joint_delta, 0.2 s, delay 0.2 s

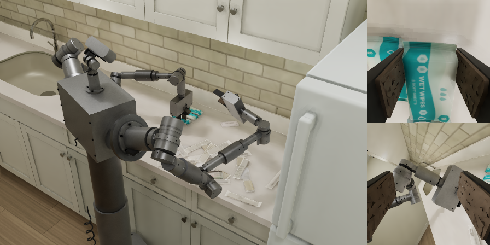R joints 139 -107 -59 -59 81 89 -21, 555 -24 291, 0 100 0, 49 0 -87, 58. L joints 38 91 -56 -78 -44 101 13, 501 205 41, 1 1 -100, -94 -33 -2, 41. Camera -553 -1268 1275, 48 67 -56, 81 -59 0

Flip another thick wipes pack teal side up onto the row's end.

R500498497499498500500501 L516504510516503476507496
